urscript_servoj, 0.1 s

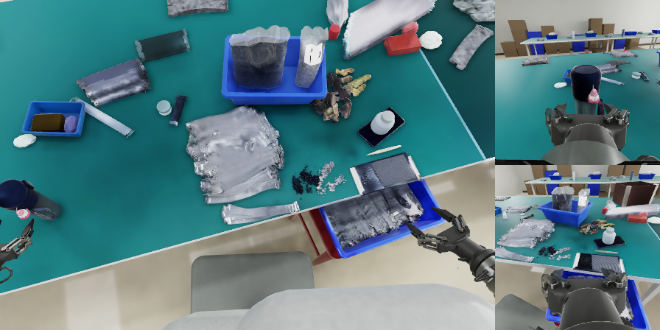R joints 82 -73 -85 115 4 -28 -80, 286 -453 174, 74 32 -59, 39 -92 -1, 89. L joints 104 -51 -82 -86 -36 11 42, 332 655 150, 90 0 -43, -1 -100 0, 89. Camera 116 24 1035, 37 -2 -93, -5 -100 0
servoj([1.4329, -1.2801, -1.4911, 2.0140, 0.0773, -0.4956, -1.3895]) # right
rq_move(0) # right
servoj([1.8186, -0.8955, -1.4327, -1.5010, -0.6319, 0.1920, 0.7253]) # left
rq_move(0) # left

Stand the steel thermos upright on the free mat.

servoj([1.8118, -0.8850, -1.4299, -1.4799, -0.6338, 0.1856, 0.7338]) # left
